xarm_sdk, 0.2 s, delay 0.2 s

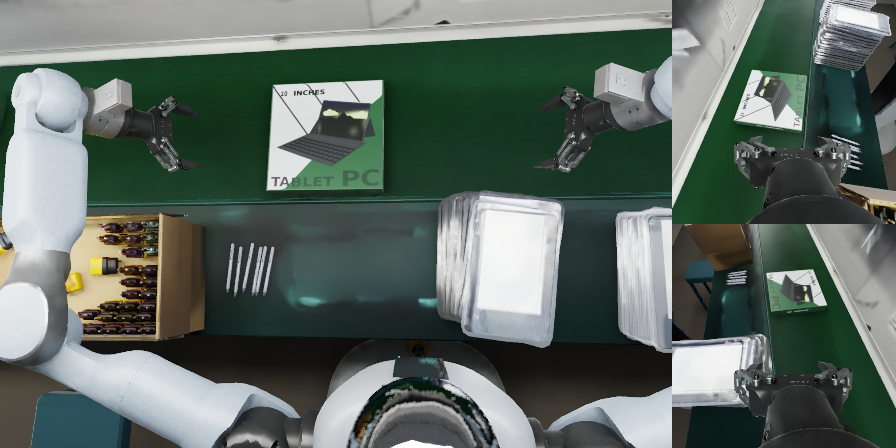R 510 -217 248, 9 50 -86, 99 -14 2, 103. L 527 424 244, 10 -48 -87, -99 -15 -3, 103. Camera 135 5 1192, 23 15 -96, 3 -99 -14
right.set_servo_cartesian([509.7, -216.6, 248.1, 178.7, -30.3, 82.7])
right.set_gripper_position(850)
left.set_servo_cartesian([527.2, 424.0, 244.3, -178.2, -29.4, -82.4])
left.set_gripper_position(850)

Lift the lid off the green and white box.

right.set_servo_cartesian([515.8, -207.5, 242.0, 179.8, -28.3, 84.5])
left.set_servo_cartesian([532.4, 423.6, 237.5, -179.5, -27.4, -84.2])
